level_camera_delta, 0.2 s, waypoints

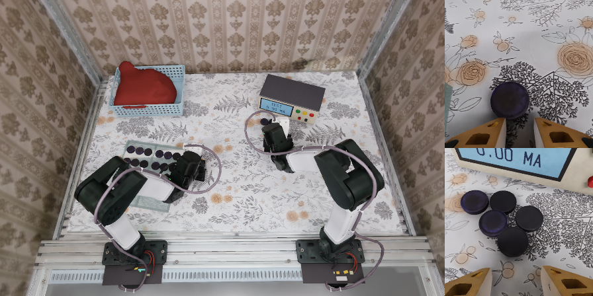R 170 909 556, 10 64 77, 99 -3 -11, 36. L -124 932 477, 19 62 76, 97 0 -24, 21. Camera 944, -3 87 49, 100 4 0

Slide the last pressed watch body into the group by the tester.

R518450461488483500514 L502503518501517501501
